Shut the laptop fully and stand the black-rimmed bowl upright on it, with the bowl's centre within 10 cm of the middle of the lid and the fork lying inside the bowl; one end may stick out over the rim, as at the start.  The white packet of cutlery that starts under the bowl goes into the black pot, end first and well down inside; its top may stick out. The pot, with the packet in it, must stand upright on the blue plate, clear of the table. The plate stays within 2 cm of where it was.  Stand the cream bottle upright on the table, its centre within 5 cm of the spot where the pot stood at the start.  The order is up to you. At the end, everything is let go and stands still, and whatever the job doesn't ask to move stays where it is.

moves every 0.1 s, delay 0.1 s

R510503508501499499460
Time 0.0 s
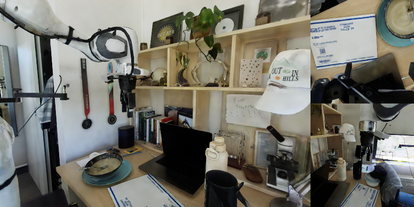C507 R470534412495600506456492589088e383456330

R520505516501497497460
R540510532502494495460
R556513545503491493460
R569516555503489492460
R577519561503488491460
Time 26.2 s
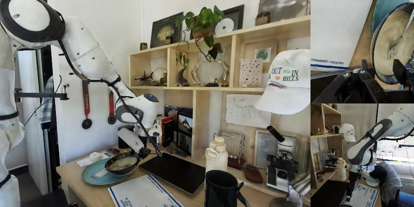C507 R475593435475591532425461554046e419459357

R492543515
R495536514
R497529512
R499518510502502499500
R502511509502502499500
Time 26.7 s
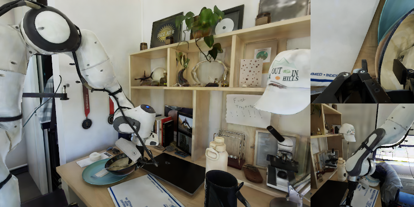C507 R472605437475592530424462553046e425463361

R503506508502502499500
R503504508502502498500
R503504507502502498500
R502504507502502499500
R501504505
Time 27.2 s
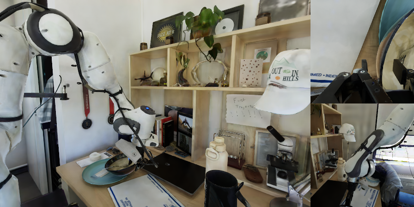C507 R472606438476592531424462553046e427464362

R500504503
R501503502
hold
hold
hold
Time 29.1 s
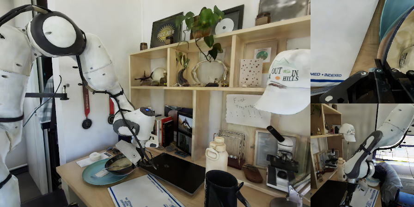C507 R473608439476592532425462554006e428464362

R499499499500500500494
R499499499500500500494
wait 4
R499486499
R499472499
R512457497500507501494
R524445496501514502494
R542452493502524504494
R554463493503530505494
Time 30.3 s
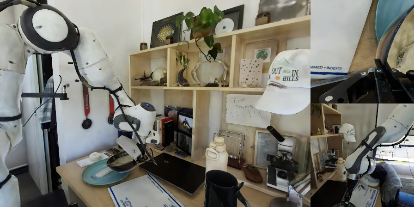C507 R476600439478591534429461558006e424462360

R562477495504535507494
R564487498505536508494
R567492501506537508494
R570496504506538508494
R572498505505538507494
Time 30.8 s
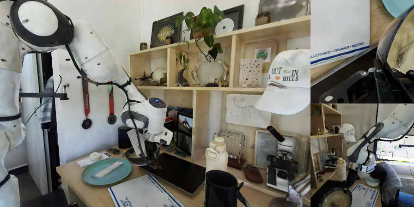C507 R495594433489589545461454580006e425462357

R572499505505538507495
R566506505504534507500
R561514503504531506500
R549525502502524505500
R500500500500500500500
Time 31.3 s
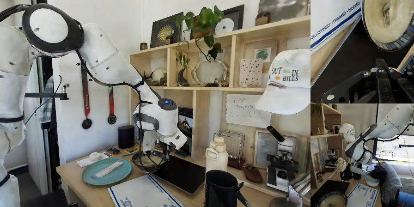C507 R517591433504585553500447585000e432465358

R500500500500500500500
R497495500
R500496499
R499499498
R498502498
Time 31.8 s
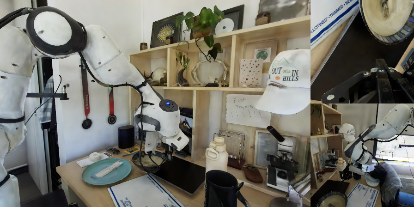C507 R519591434505584553502447584000e433466358

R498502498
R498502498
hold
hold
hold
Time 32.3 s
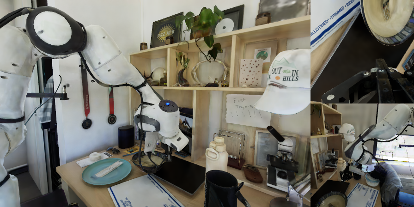C507 R518592433505585553502447585000e433466358

hold
hold
hold
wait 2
R489500498499497501540
R478501495499494501540
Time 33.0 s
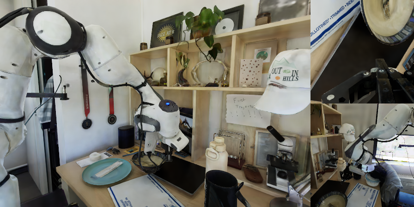C507 R518592433505585553503447585001e433466358

R463501491498489501540
R452501487497486501534
R451500486497485500525
R454499487497486500515
R463499490497488499506
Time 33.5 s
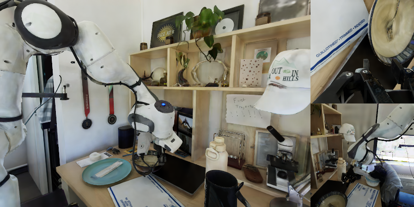C507 R506593430496585552496448585043e428463356

R472499492497490499500
R482499495498492498500
R490500498499494498500
R496500500499496498500
R498500501499496498500
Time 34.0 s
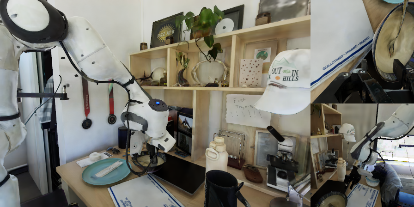C507 R497592427492586550490450586046e423460355

R499500502500497498500
R499500502500497498500
hold
hold
hold
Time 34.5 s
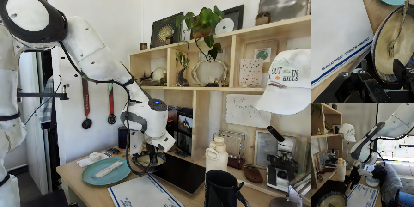C507 R497592427491587549487450586046e423460355

hold
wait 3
R501510502
R501519505
R500528509
R501536514500500500500
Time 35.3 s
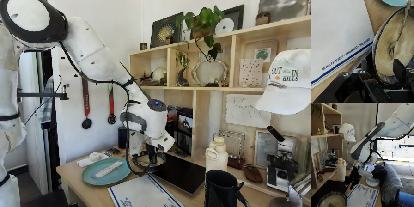C507 R496594427492587549486451586046e423461355

R501538518
R503538521
R505532521
R507526520
R509518516
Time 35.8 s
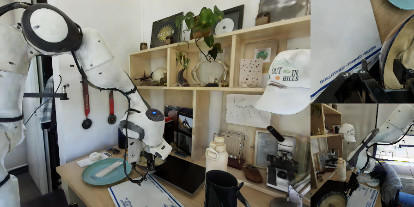C507 R494604431491588547485452586046e429464359

R509512513
R509508510
R508506509
R507505508
R507506508
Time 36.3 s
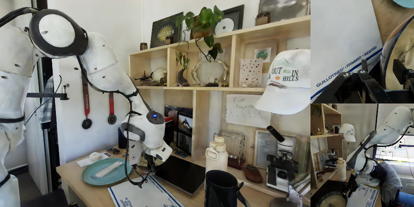C507 R494606432491587548485451586046e432466360

R506506507
R504505505
R502504503
R501501501
hold
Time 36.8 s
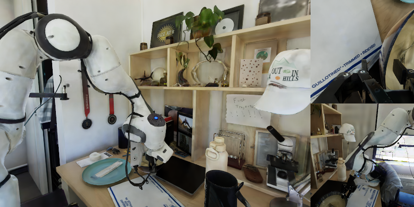C507 R496608434491587549486450586046e434467361

R500498499
R500498498
R499498498
R499498498
R499498498
R499498498
R499498498
R499498499
R498498499
R498498499
R498498499
R498499499
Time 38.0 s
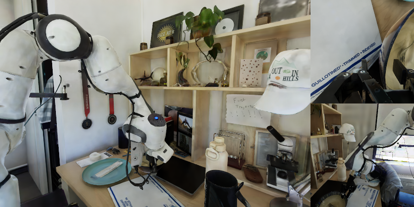C507 R496608435492587549486450586046e435468361

R498500498
R498500498
R498500499
hold
hold
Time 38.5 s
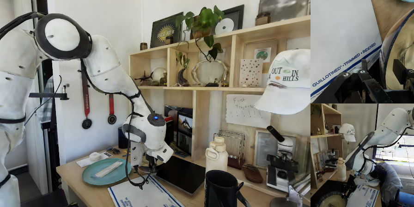C507 R496608434492587549486450586046e434467361

hold
hold
R499500500500500500460
R499500500500500500460
R500500500500500500460
R500500501500500500467
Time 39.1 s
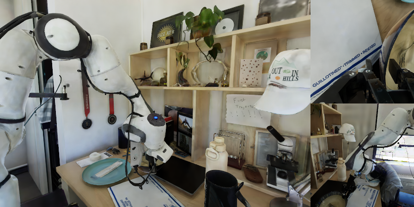C507 R496608434492587549486451586028e434467361

R500500501500500500477
R500500500500500500486
R501502499500500501493
R500503498500500501494
R500503498500500501494
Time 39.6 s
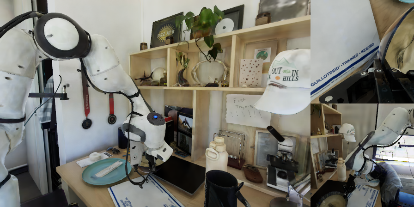C507 R496607435492587549486450586006e434467361

R500503498
R500503499
R501503499
R501503499
R506502499
R512502499
R518502500
R524501500
R531502500
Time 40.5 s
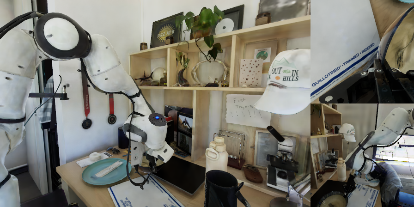C507 R496607434490586549486450585006e434467361

R536502501
R540502502
R541503503
R541503504
R541503505
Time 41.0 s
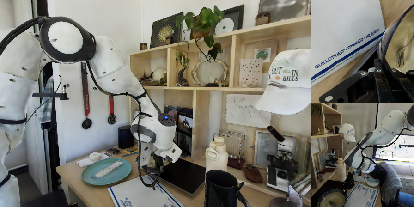C507 R505607433490587549484450585006e438470361

R541503505
R541503505
R541503505
R541503505
R538503506
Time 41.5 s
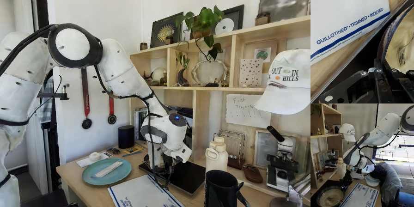C507 R516607433490587549484450585006e443474362

R535504506
R526504506
R519504506
R514503505
R511503505
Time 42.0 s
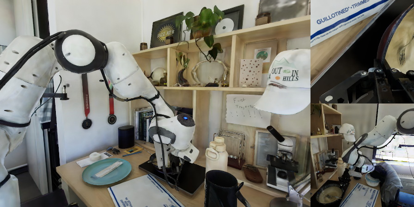C507 R523607433490586550484449585006e446477362

R510503504
R509504504
R507504503
R506504503
R503503502
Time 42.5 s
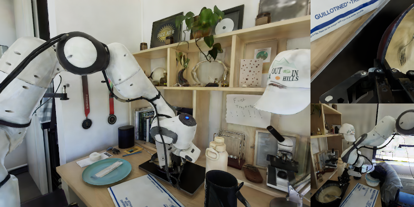C507 R525607434491587549485450585006e447478363

R501503501
R499503501
R499503500
R498503500
R498503500
R498503500
R498503500
R498503500
R498503500
R498503500
R498503500499500500526
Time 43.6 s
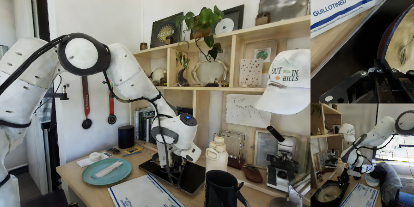C507 R526607435491587549486450585006e448478363

R498503500499500500526
R499503500500500499525
R500497502501500499516
R501491503501499498506
R500488504
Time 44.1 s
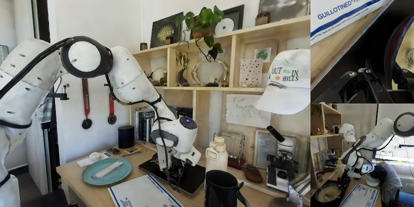C507 R525611434491587548487451586032e449480363

R499489503
R497492501
R496494499
R496497498
R495499497
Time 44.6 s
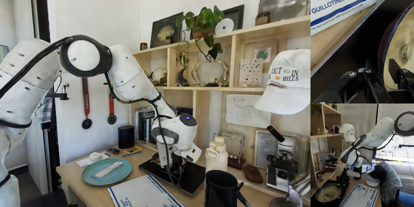C507 R527608435492587549486451586032e448479363

R495500497
R497489492
R500477486
R486462489497496501534
R470451494493490503534
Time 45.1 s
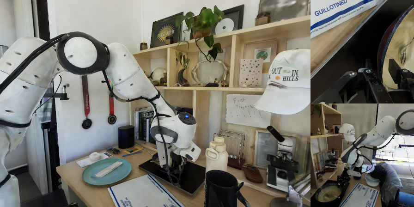C507 R526606434492587548485451586033e446477363

R448457510486483505531
R432466526481480505522
R423479537479478505512
R420488542478477504500
R423497539477477504500
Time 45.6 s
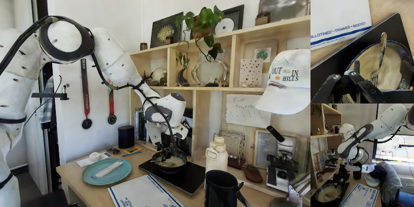C507 R505592442478593531465463586066e435469364

R428503537476477504500
R434510538477477504500
R438516541477477503500
R443527543477477503500
R445535545477478503500
